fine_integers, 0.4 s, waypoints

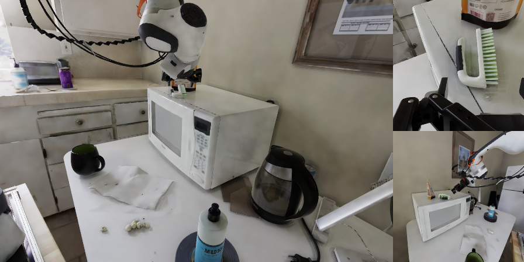R 632 57 370, 49 62 -62, 78 -62 0, 89. Camera 65 -519 502, 71 59 -38, 66 -75 8
63178,5726,37015,-22764,-10983,-11058,8860

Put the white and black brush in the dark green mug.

65225,8233,32963,-22461,-10756,-11484,8860
